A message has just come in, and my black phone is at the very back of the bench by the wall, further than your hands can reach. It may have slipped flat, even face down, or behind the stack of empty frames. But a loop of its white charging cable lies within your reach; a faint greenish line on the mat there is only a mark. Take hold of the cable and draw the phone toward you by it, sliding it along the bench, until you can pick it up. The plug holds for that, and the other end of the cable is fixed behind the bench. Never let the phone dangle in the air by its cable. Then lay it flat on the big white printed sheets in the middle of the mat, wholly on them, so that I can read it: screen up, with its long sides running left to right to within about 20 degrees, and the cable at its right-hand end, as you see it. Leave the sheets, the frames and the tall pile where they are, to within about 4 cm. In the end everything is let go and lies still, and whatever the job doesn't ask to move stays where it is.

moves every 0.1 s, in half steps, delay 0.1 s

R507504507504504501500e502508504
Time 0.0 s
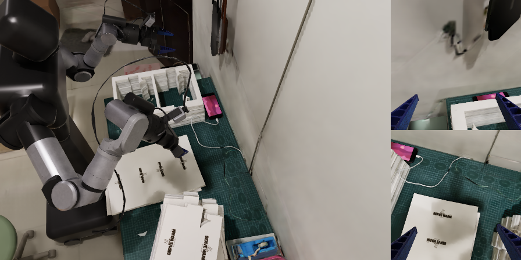C557 R485721383549582529553498415104e415693324 L475721516596527510510499401103e361744500

R523518526519512504500e507526515
R544538551539524511500e511552530
R560560570553534518500e515574548
R569582586561542524500e515588565
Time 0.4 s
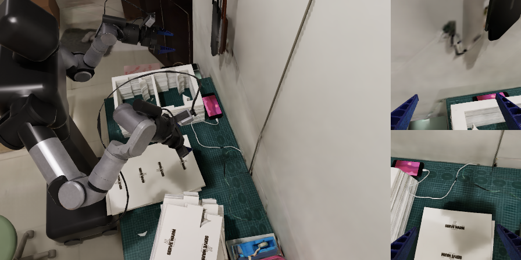C557 R492726391550577539542517411104e417700329 L475721516596527510510499401103e361744500

R568602600564548531500e512594580
R557622612562548537500e505594592
R539634621557546541500e498586602
R518638626550544543500e490576603
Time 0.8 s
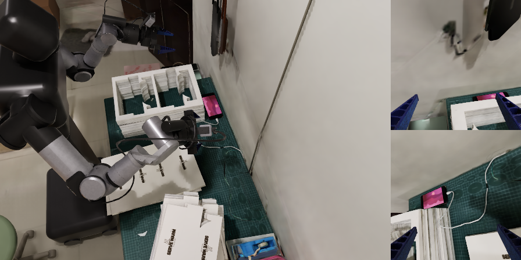C557 R506751415550566556497565424104e418720348 L475721516596527510510499401103e361744500

R496632625541538542500e485562600
R480614614532528535500e483546586
R475586590523520526500e484532567
R483552554513512517500e490516542
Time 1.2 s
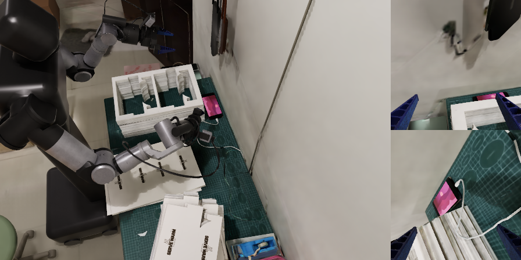C557 R505771436547564561467577445104e416730363 L475721516596527510510499401103e361744500

R492522521504504508500e497506518
R498506503
hold
hold
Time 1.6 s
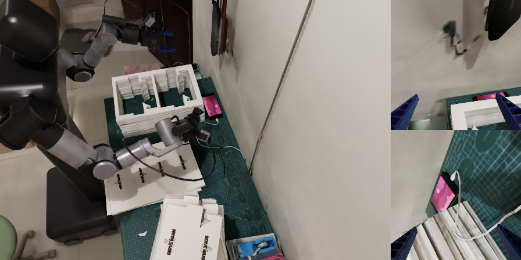C557 R503776441546564561461577449104e415732368 L475721516596527510510499401103e361744500

hold
R502506504500500500460
R506512509500500500460
R513522517500500500460
R517528524500500500460
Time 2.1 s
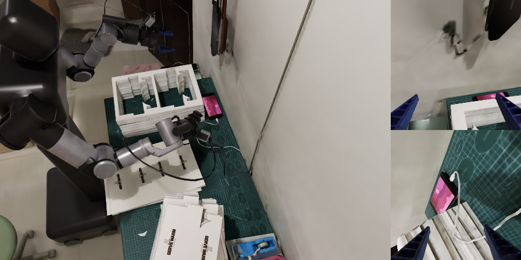C557 R504778442546564561461577449065e415731370 L475721516596527510510499401103e361744500

R517530527500500500470
R517528524500500500486
R515524520
R513522519
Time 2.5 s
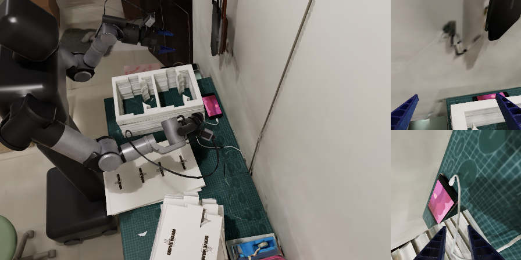C557 R508784447546564561462577448029e419728376 L475721516596527510510499401103e361744500

R510516514
R506510509e515486503
R504504505500500500471e510490497
R501504498497500500471
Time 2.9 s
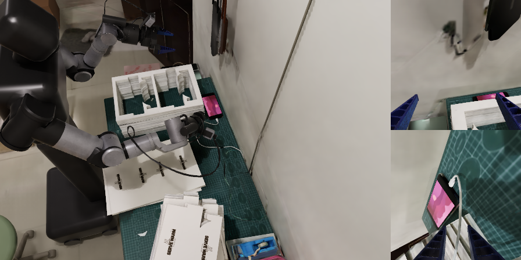C557 R509786450546564562462577449023e421726378 L475721516596527510510499401103e361744500

R501502498500500500485
hold
hold
hold
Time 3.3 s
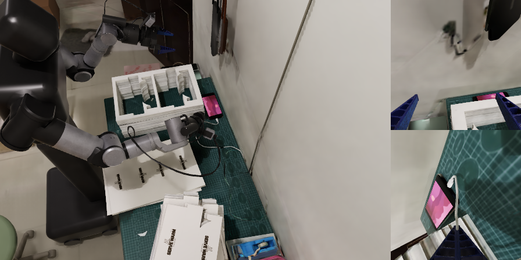C557 R509786450546564561462577448002e421726378 L475721516596527510510499401103e361744500

R506500495498498496499
R510500490494498491499
R521502478487496483499
R525502471485490477499
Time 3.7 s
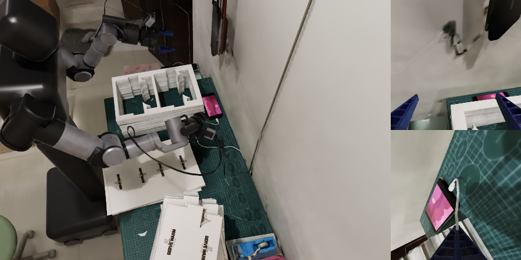C557 R511786448548564560466577446002e422726378 L475721516596527510510499401103e361744500

R530502465483488473499
R530506465480490473499
R526506467477488474499
R523506467476484475499
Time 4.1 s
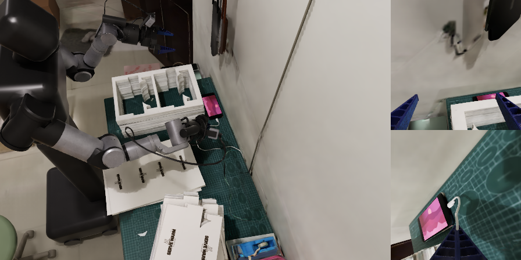C557 R518786442556561555489572432002e422725376 L475721516596527510510499401103e361744500

R523506467477484476499
R524504470477484476499
R522504469477484476499
R522502469477484476499
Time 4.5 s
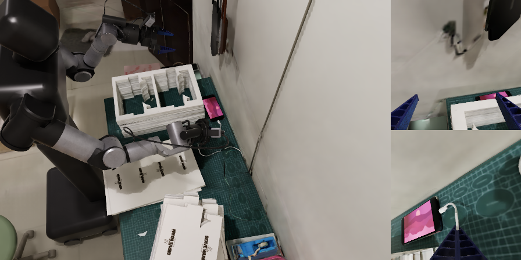C557 R522787436560560553507562422002e423724374 L475721516596527510510499401103e361744500

R520502465476484478499
R517500466475482480499
R515500462474482481499
R513500458474482481499
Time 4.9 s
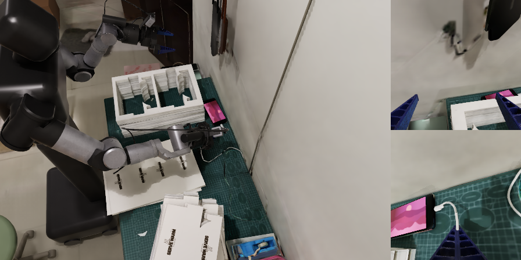C557 R525787430562560550526545415002e424723372 L475721516596527510510499401103e361744500

R511498457474482481499
R510498458474482481499
R509498457473482483499
R509500457473482483499
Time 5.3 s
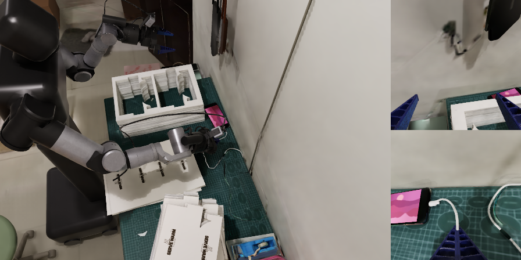C557 R528787422564561547543524413002e425722368 L475721516596527510510499401103e361744500

R509500460473482483499
R507500466476484485499
R506498475484488488499
R504498478487492491499
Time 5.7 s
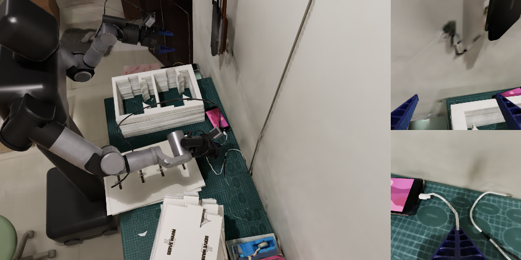C557 R529786414565562544554503416002e425721364 L475721516596527510510499401103e361744500

R502500480489492492499
R504500483490492493499
R503500485492496494499
R503500485491496496499
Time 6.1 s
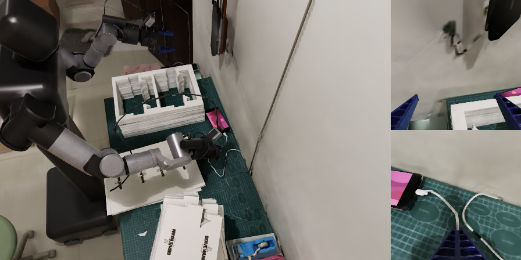C557 R530786411566561543559493419002e424720362 L475721516596527510510499401103e361744500

R503500490493496495499
R503500490495496497499
R503500490493496495499
R502500487495496497499
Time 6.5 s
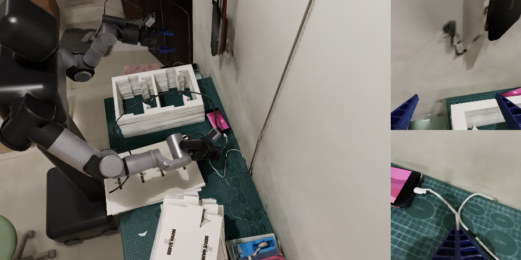C557 R530786409567561543561488421002e424720361 L475721516596527510510499401103e361744500

R500500493
R501500496
R501502496
R501500496
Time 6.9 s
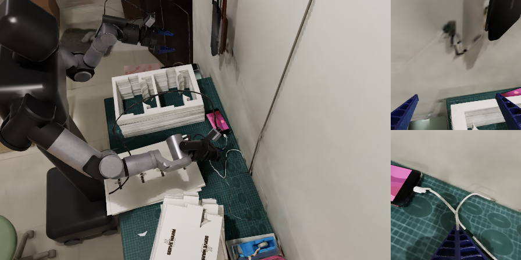C557 R531786409566561543562487423002e424720361 L475721516596527510510499401103e361744500

hold
hold
hold
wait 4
R500500493497502500499
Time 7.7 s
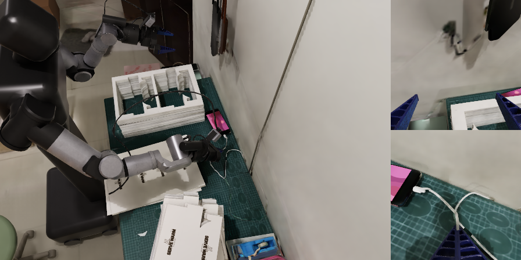C557 R531786408567561543562487423002e424720360 L475721516596527510510499401103e361744500

R498500486
R495498469499504502499
R494498454500508503499
R490496441498510503499
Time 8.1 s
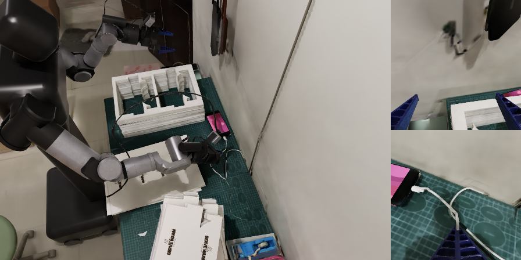C557 R530786403567562540560486421002e423720357 L475721516596527510510499401103e361744500

R484496440498508503499
R474492444498508503499
R462492450498508506499
R450490464498504506499
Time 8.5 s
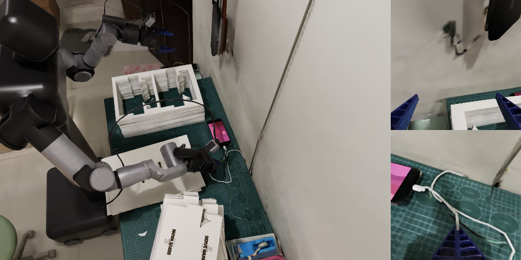C557 R526785391568565534554487417002e418720348 L475721516596527510510499401103e361744500

R442488468498502506499
R435488481498500506499
R434486489499498504499
R432486503501494506499
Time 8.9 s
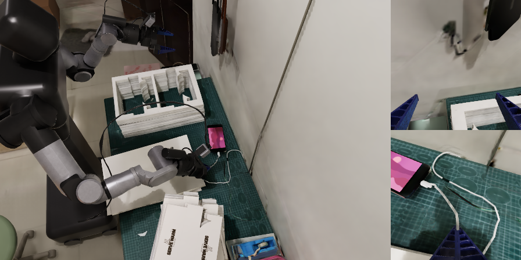C557 R514783385565568532553488416002e410720337 L475721516596527510510499401103e361744500

R429486506503492507499
R429486513504492508499
R431490514503492510499
R432492520503492507499
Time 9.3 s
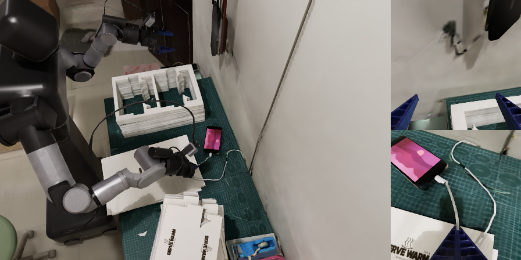C557 R500780386560571536558492419002e403718329 L475721516596527510510499401103e361744500

R432492523503494507499
R458496517
R467496516502498501499
R461498516502498504499
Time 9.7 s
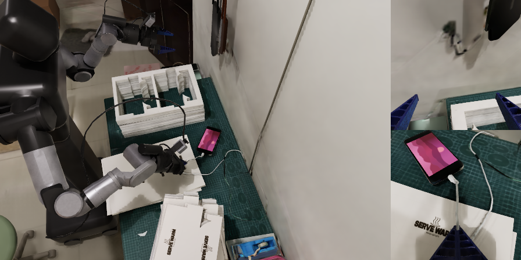C557 R488779390556573539561496421002e398717325 L475721516596527510510499401103e361744500

R456502520502496504499
R476498513
R480500510500498503499
R480498510
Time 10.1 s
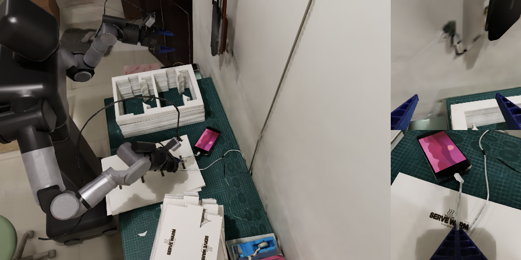C557 R483779392554573541562497422002e396717324 L475721516596527510510499401103e361744500

R480500510
R481500509502500501499
R484500508
R488500506500498503499
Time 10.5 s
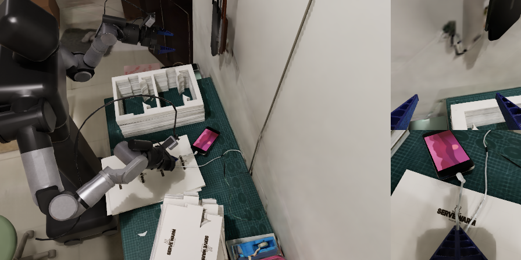C557 R479779394553574541563498422002e394717324 L475721516596527510510499401103e361744500

R490500507
R491500506
R490500507
R489500505
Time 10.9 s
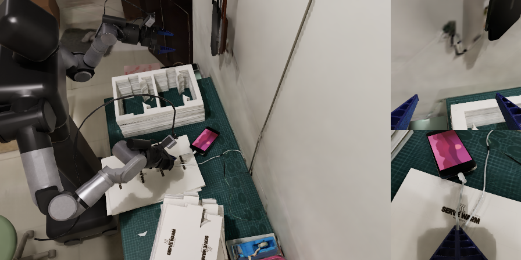C557 R477779395553574541563499422002e394717323 L475721516596527510510499401103e361744500

R492500504
R496502502
hold
hold
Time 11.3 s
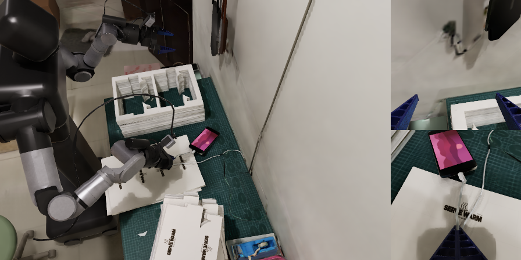C557 R476779395552574542563499423002e393717323 L475721516596527510510499401103e361744500

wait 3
R495502497502498501499
R489504495500494503499
R484512488499490502499
R485516487499490502499
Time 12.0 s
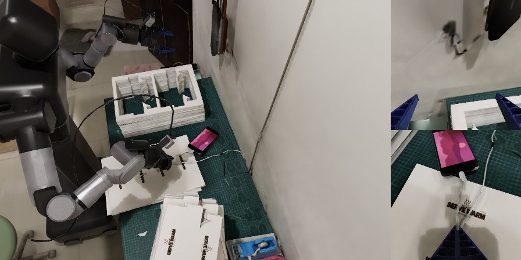C557 R475780395550575544566500425002e393716322 L475721516596527510510499401103e361744500

R487516488498494503499
R495514494497494500499
R497514498499494502499
R500514497499496502499
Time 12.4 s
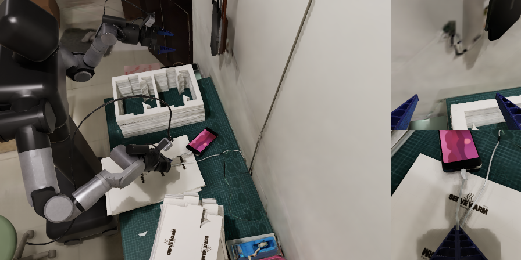C557 R472783394547576546570500429002e392715321 L475721516596527510510499401103e361744500

R502510497500496500499
R501510498500496500499
R502510497499496502499
R503510500
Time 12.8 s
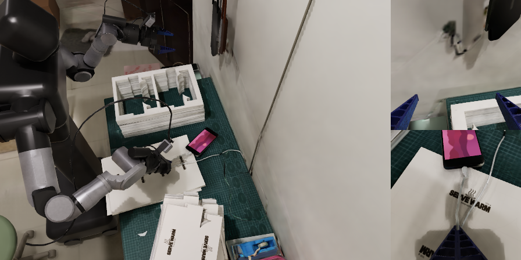C557 R472785393545576547572500431002e393714321 L475721516596527510510499401103e361744500

R503506500500498500499
R502504501500498500540
R502500501500498500540
R503500500500500500540
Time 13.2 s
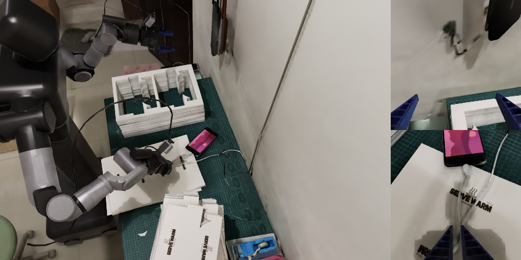C557 R472786393543577547573500432022e393714321 L475721516596527510510499401103e361744500

R503500500500500500540
R501500498500500500540
R500498500500500500540
R500500500500500500527
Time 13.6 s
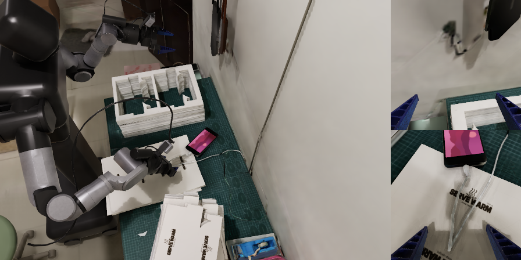C557 R472786393543577547573500432084e394714321 L475721516596527510510499401103e361744500

R500500500500500500513
hold
hold
hold
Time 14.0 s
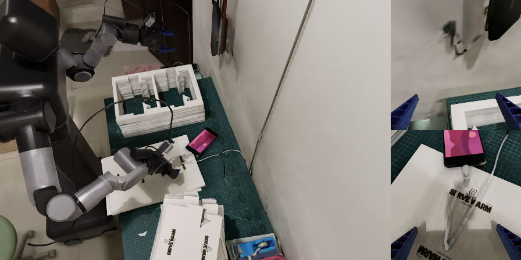C557 R472786393543577547573500432103e394714321 L475721516596527510510499401103e361744500

hold
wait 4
R511498498500500497500e502504504
R538496495496504495500e511514515
R574492489493506493500e527526531
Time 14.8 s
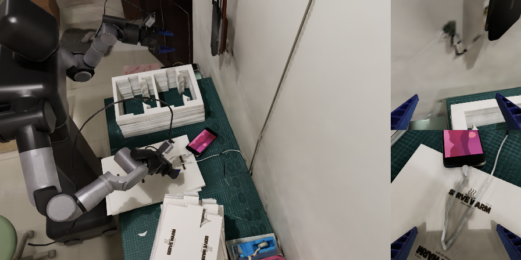C557 R474786393544577546573499432103e395715322 L475721516596527510510499401103e361744500

R603488490491508489500e541534549
R616486492490512490500e552538564
R614486505491512496500e563536580
R605488521492508501500e570528594
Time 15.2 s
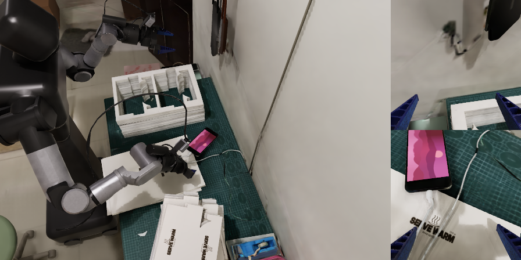C557 R493785391551577538569490428103e403722333 L475721516596527510510499401103e361744500

R584492541493506507500e572518606
R559496562495502514500e570506612
R532500582496496519500e563494614
R510502593496490522500e556484611
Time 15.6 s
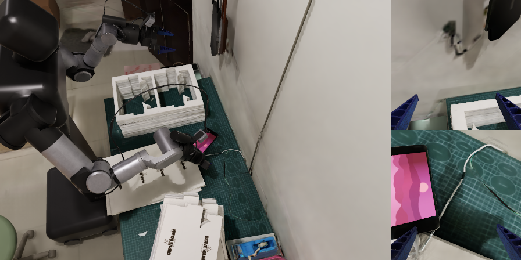C557 R508784401547582532568490428103e417725354 L475721516596527510510499401103e361744500

R490500596496486522500e544478600
R478498585496486519500e531478584
R476498569497488515500e521480564
R481500543499494509500e510488537
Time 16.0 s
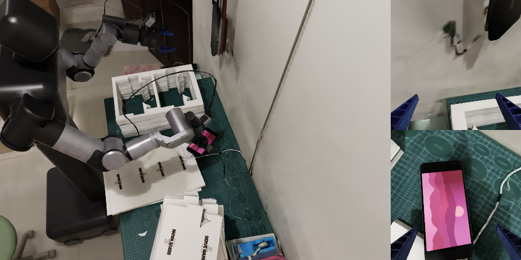C557 R506784419531589533576498435103e425721373 L475721516596527510510499401103e361744500

R493500517e504494515
hold
hold
hold
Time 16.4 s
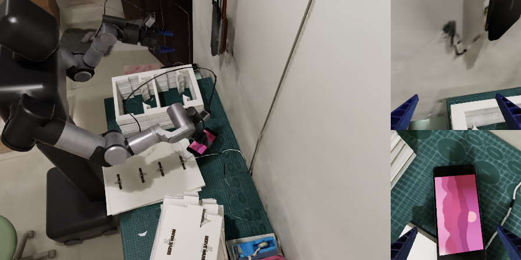C557 R504784422529590533577499436103e427720376 L475721516596527510510499401103e361744500

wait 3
R502506501502498501500
R503510502
R507522505500496500500
R507530507500494500500
R505536506500494503494
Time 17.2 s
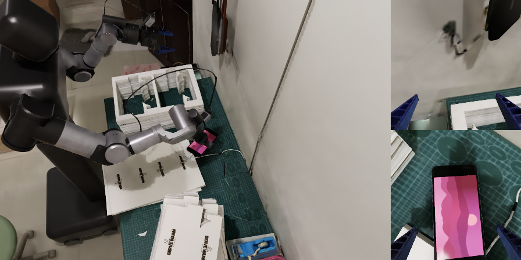C557 R506788423527590535579500439103e428718378 L475721516596527510510499401103e361744500

R507536505500496503494
R505530503500498500495
R500526503
R499522502
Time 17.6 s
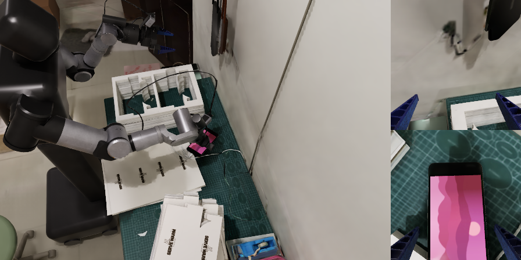C557 R507794424526590535580500441097e429716382 L475721516596527510510499401103e361744500

R500520500
R500514500
R499508502
R500502503500500500460
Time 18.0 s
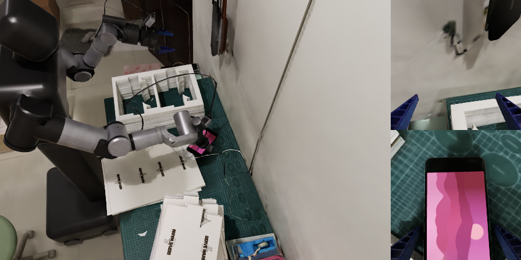C557 R506797423526590535580500441097e429716383 L475721516596527510510499401103e361744500

R502502501500500500460
R502500501500500500460
R500500503502500501460
R502500501501500498460
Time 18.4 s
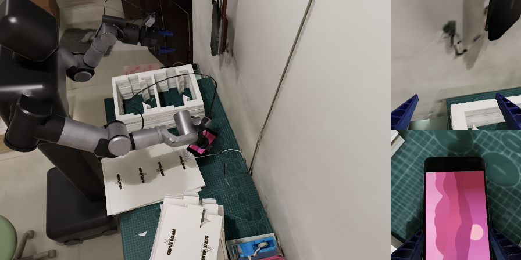C557 R506797423525590535580500441078e429715383 L475721516596527510510499401103e361744500

R502498501501500498460
R498490499
R498480496
R499470492
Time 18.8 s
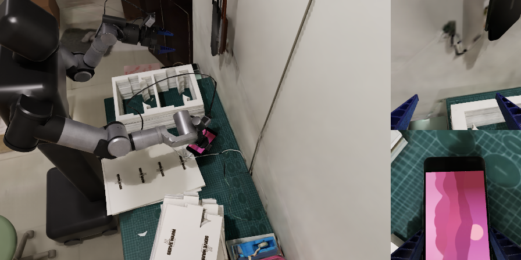C557 R506796424525590536580501441078e429716382 L475721516596527510510499401103e361744500

R499462492
R500466493
R502472494e502498480
R501484496e503496485
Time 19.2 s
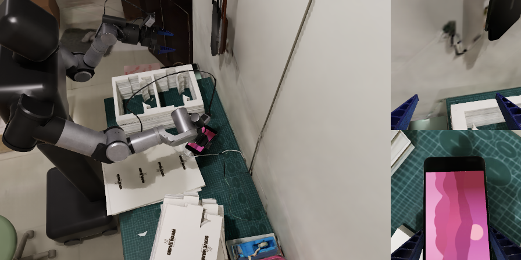C557 R505790423526590536580501441078e428718379 L475721516596527510510499401103e361744500

R501494496
hold
hold
hold
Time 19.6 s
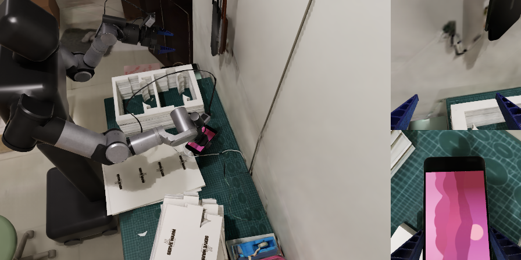C557 R505789422526590535580500441078e428718376 L475721516596527510510499401103e361744500

hold
R503496495500498500490e502498494
R513484482500492493490e503496475
R521470464499482484490e502494450
R516464450497472480490e499492426
R498466444494464481490e495484410
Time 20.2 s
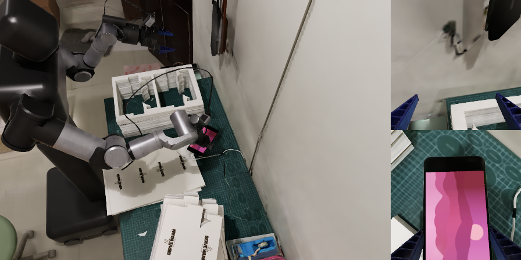C557 R508785418528588538586495449078e428716369 L475721516596527510510499401103e361744500

R472478443492456484490e489478399
R439494444490452490490e481470396
R408512444490452500490e475464398
R380526444491454509490e471460406
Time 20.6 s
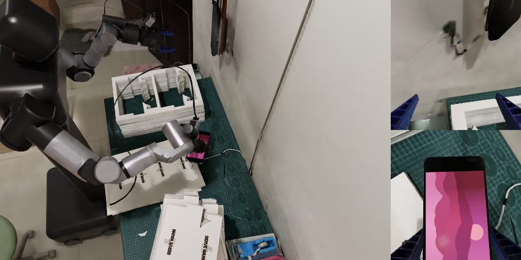C557 R499781406523588543596485478078e426711349 L475721516596527510510499401103e361744500

R370532444492460514490e469458419
R372532448494468518490e471460435
R394524459496478517490e478466452
R429516472496488512490e485480472
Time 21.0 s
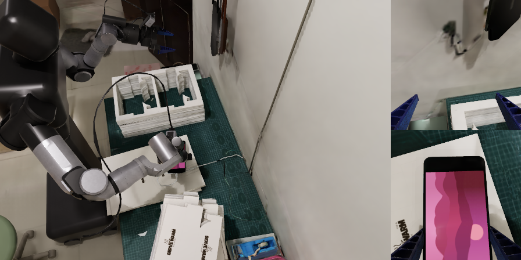C557 R472787394500591542600497506078e420703333 L475721516596527510510499401103e361744500

R474506491499494504490e494492491
hold
hold
hold
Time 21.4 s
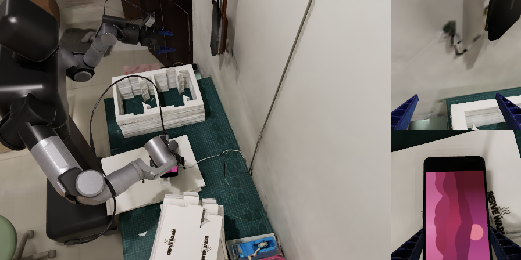C557 R468787393497591542600499509078e419701331 L475721516596527510510499401103e361744500

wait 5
R499504502
R498510506
R495518507500498500490
R495520507503498500490
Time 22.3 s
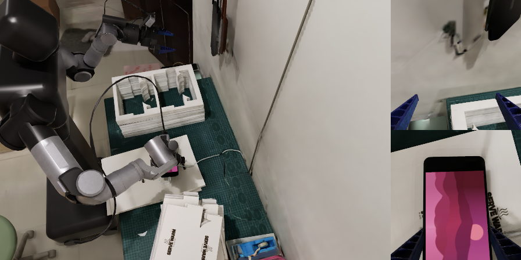C557 R469788394498591542600498509078e419702331 L475721516596527510510499401103e361744500

R497518505
R495514504
R498512503
R497512500
